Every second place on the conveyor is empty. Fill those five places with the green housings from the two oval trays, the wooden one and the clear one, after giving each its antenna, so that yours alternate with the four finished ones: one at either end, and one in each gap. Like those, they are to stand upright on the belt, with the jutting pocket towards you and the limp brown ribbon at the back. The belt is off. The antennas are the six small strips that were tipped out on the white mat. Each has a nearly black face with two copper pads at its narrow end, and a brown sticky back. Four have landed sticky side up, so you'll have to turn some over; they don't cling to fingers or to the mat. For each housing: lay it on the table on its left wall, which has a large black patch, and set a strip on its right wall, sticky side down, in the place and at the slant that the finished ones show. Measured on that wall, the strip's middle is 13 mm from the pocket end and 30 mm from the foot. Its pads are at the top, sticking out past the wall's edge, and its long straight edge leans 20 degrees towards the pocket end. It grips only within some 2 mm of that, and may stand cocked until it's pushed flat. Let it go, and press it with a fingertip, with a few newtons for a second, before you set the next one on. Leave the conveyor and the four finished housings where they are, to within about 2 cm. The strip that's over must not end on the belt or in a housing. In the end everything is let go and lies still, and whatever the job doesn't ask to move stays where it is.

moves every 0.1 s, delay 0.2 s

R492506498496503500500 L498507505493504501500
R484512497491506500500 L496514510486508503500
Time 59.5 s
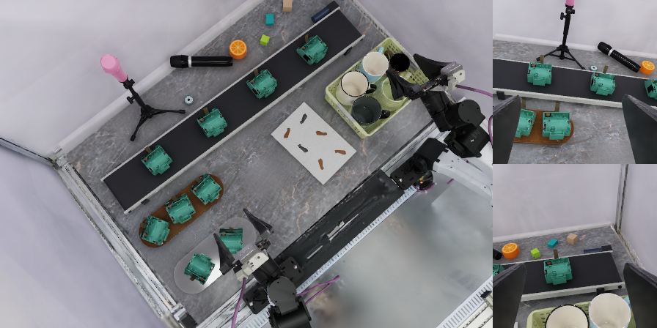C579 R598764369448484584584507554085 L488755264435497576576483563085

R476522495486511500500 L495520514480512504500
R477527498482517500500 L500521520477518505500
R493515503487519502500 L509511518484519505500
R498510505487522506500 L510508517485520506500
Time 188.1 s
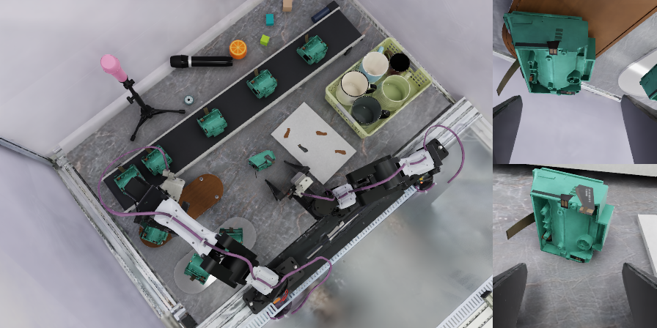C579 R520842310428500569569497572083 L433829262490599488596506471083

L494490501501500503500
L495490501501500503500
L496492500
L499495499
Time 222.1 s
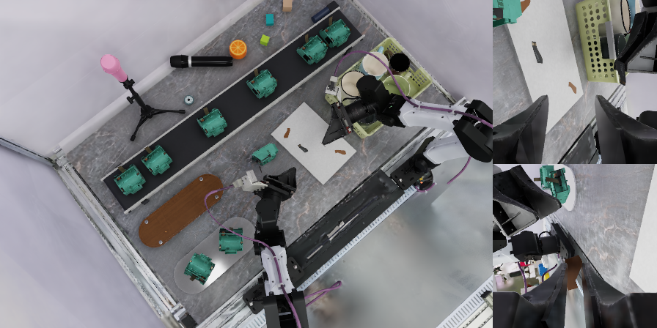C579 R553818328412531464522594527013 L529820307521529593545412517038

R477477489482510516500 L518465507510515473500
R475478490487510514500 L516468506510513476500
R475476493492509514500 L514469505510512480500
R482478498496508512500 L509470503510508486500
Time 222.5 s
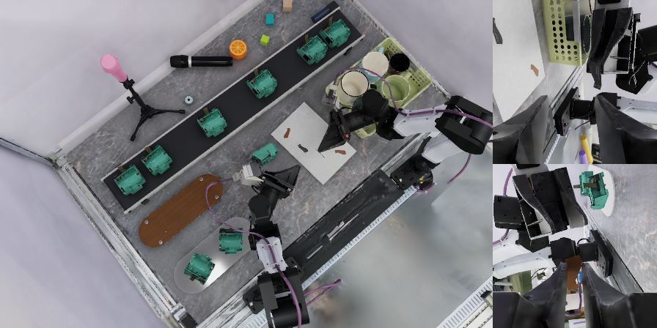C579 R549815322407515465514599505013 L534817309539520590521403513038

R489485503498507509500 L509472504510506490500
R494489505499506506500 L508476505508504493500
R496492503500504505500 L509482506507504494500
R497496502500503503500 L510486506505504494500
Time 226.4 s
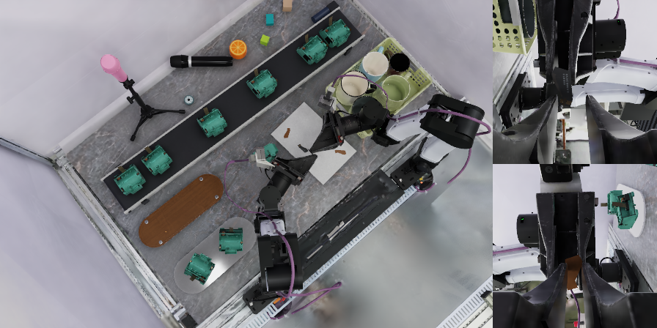C579 R544810321404503473503600499013 L546808316553501585500400501022

L500504500
L501503499
L501502499
hold
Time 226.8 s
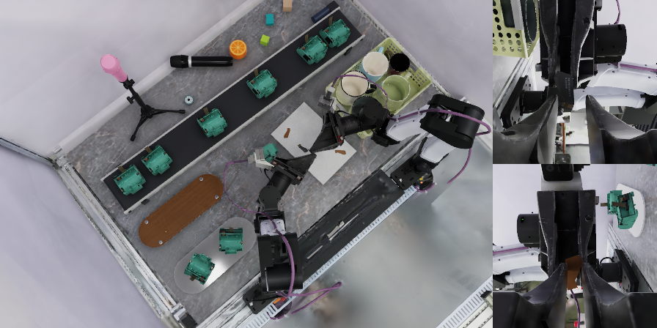C579 R544810321404503473503600499013 L545809316552502586500400502022

hold
hold
hold
L501499499501501500495
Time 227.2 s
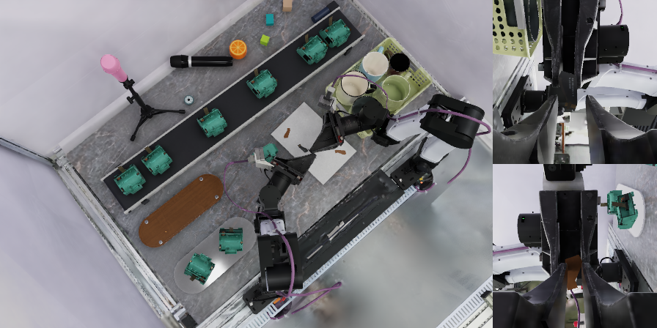C579 R544810321404503473503600499013 L545809316552502586500400503022

L501499499501501500495
L501499499501501500495
L500499499501501500495
L500499499501501500495
L500499499501501500495
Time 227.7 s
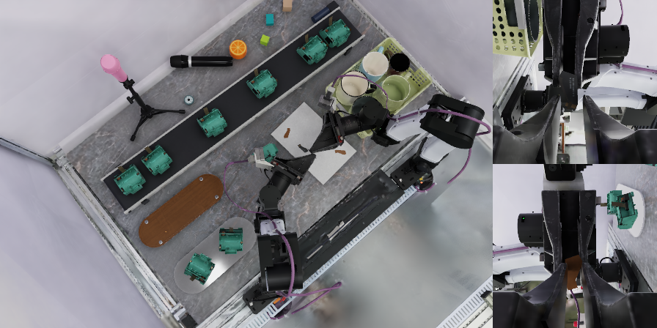C579 R544810321404503473503600499013 L545809316552503586500400503016

L500498500501500500495
L500498500501500500495
hold
hold
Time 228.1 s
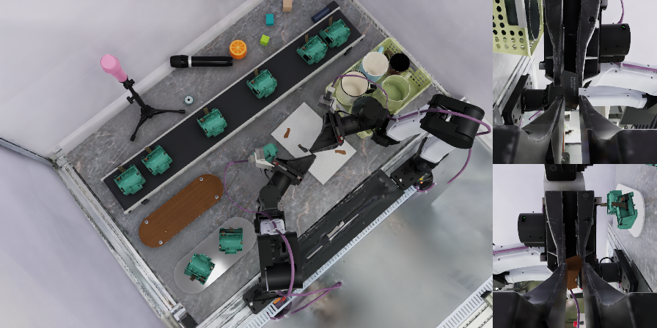C579 R544810321404503473503600499013 L546809316552503585500400503010

hold
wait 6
R500499500500500500514
R500499500500500500513
R500499500500500500510
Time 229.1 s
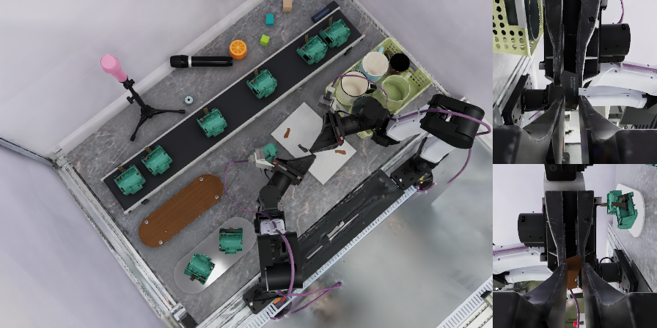C579 R544810321404503473503600499015 L546809316552502585500400503010

hold
hold
hold
hold
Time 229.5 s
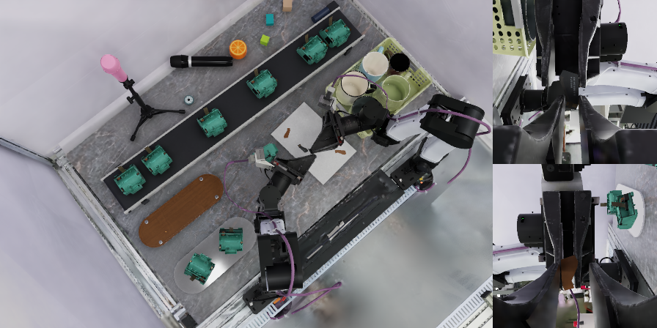C579 R544810321404503473503600499026 L546809316552501585500400501010

hold
R508499506 L492502494
R516499513 L485502489
R523499519504502499500 L481502485495499504500
R528500522508504497500 L479503482491499509500
R523503516515505495500 L483502484486499515500
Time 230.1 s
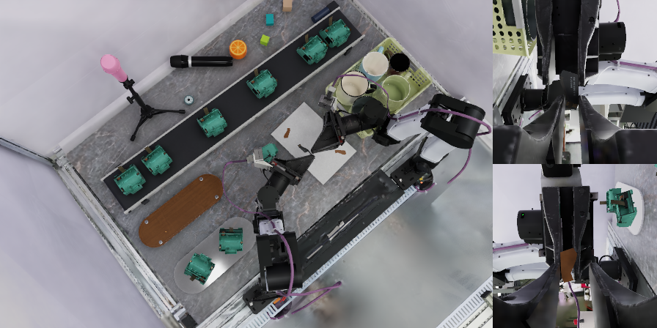C579 R545810322404503473504600499026 L543809316552502585500400502010

R518510511519507493500 L485508487482499519500
R511522508521509489540 L485518495476499520500
R507532509522512486540 L484528498472498521500
R503537511522514485540 L483535498469497521500
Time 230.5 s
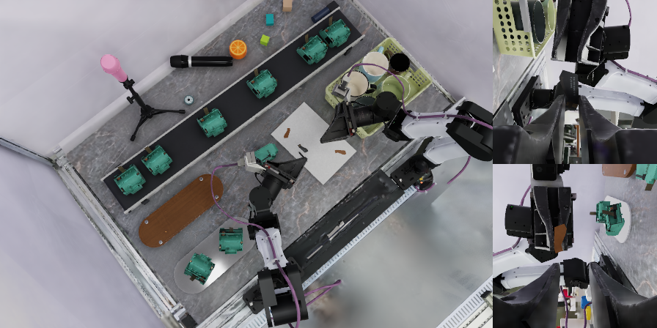C579 R551807328402506479503599513031 L538803313549511586512401506010

R501537511524515486519 L482535497469495522500
R499537512524516486515 L482531496471495523500
R499535513525517487506 L482529497472496524500
R498531515526518488500 L484530497472496524500
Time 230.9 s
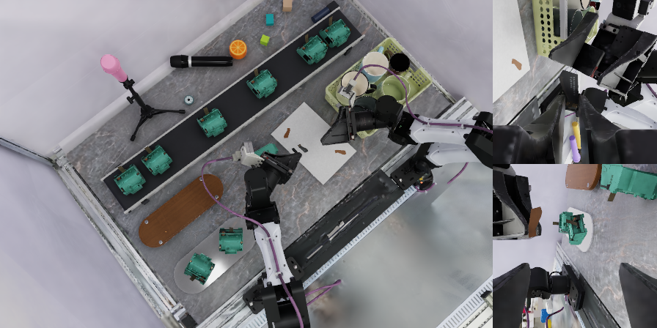C579 R552813328402518491514593533080 L533805316542538583528408527010

R498528516527519489500 L484533496470497524500
R498526518527519489500 L484532495470496524500
R498525519528520490500 L483529495471496524500
R498525521528520490500 L482527494472496525500
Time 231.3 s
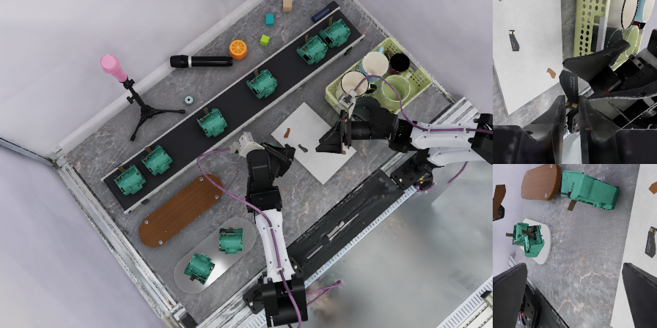C579 R550821327404528506527581552083 L529807320529561574544423546010

R498526521528520490500 L482526493473496525500
R497522522528520491500 L481526492473496525500
R496515522529521493500 L481526492473496525500
R495510521529521495500 L481526491472496525500
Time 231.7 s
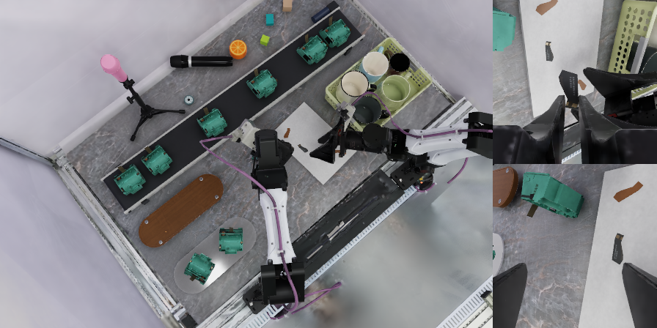C579 R549829327409535524541562567083 L526811324513579560555444562010

R493506521529520497500 L481525489472496526500
R490500521529520499500 L483525485472496526500
R487495521528520500500 L483525482472496526500
R487490518525519502500 L485525479477497521500
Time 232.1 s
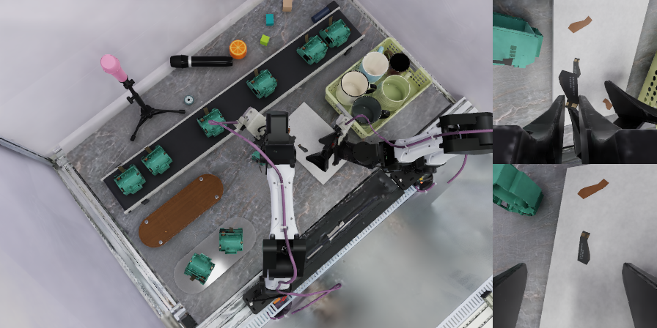C579 R550838328417537542555536576083 L523816328495590543562468572010

R489488517521517503500 L485523478482497516500
R493489516517515504500 L486520477487497512500
R495490514514513503500 L488515481490497509500
R496491511510511503500 L491515484491497508500
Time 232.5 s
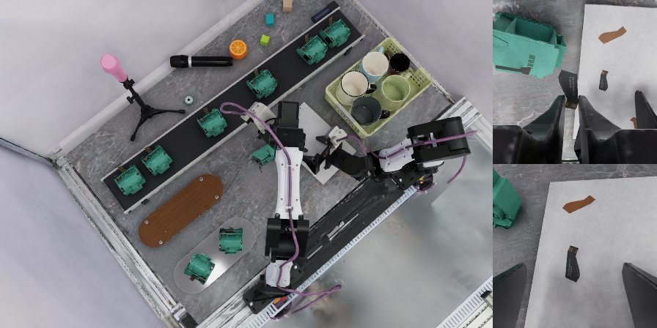C579 R546840330424528558563515576083 L522822328481594529565490576010

R496493508511510502500 L493515484491498507500
R495496507513511501500 L494514483491498506500
R495501507515512499500 L494511483492498505500
R497500507512511499500 L494510483493498505500
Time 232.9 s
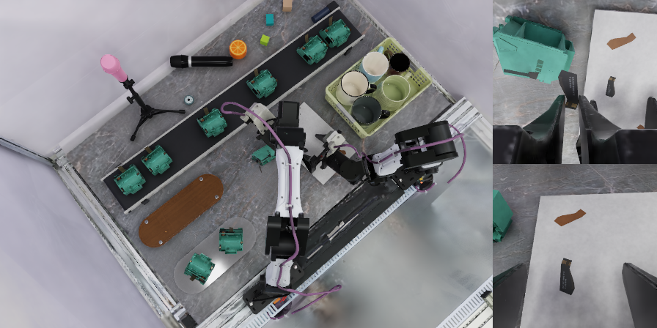C579 R545840332428521566568506573083 L521823327478594527564493576010

R499495508508509502500 L494509484493498505500
R501491507504507504500 L493510483493498505500
R501493506502506504500 L495507486493499504500
R501497505501504502500 L496505489495499503500
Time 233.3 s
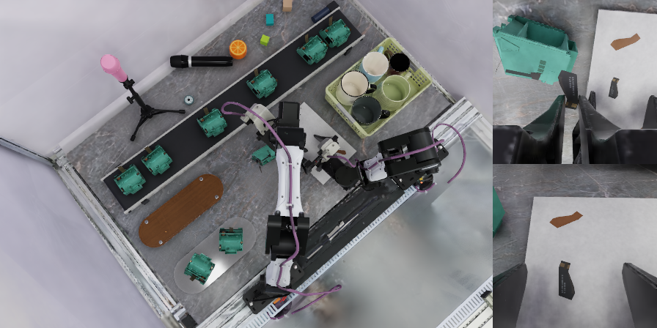C579 R544841332432515571572496570083 L520824326476594525564495577010

R500499504501504501500 L498502494497500502500
R500500503501503501500 L499501498
hold
hold
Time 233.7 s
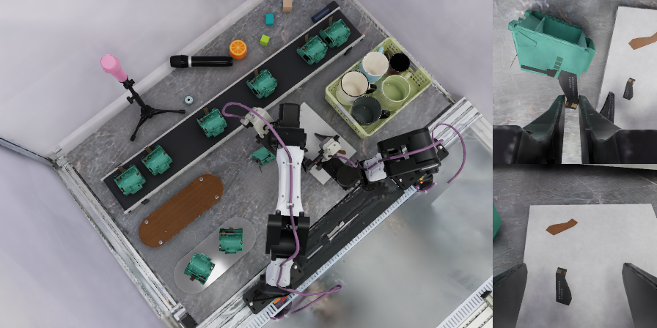C579 R544840333433513573574496567083 L519826323473594521563501578010

hold
hold
hold
hold
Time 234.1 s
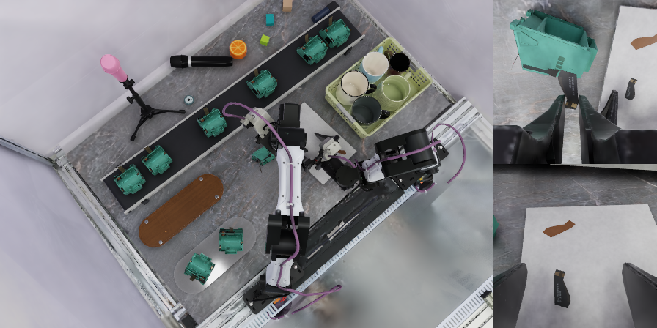C579 R544840334435512575575497566083 L519826323473594520563502578010

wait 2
L500503500500501499500
L500506500500503500500
L500509499500504500500
L499509501501506500500
L500505503502505500500
L500500506503504499500
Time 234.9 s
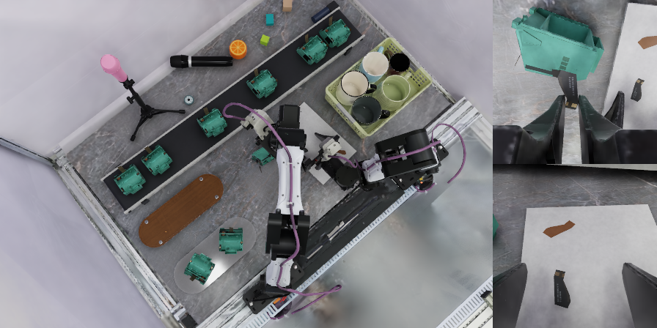C579 R544840334435512575575497566083 L519828321473594518564504577010

L500496507504503499500
L500495506504502499500
L501495505503502499500
L500495505503502499500
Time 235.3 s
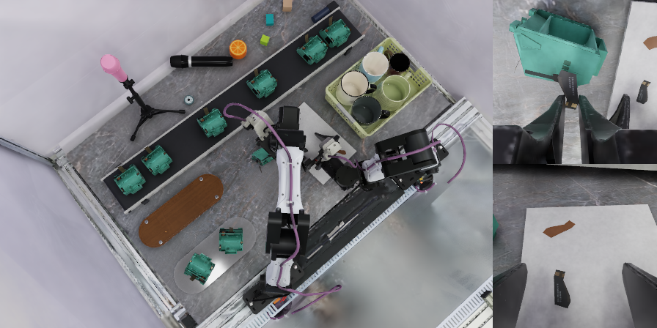C579 R544840334435512575575497566083 L519830321473594518566504575010

L501495504503502499500
L501495504
L502495502
L501495501
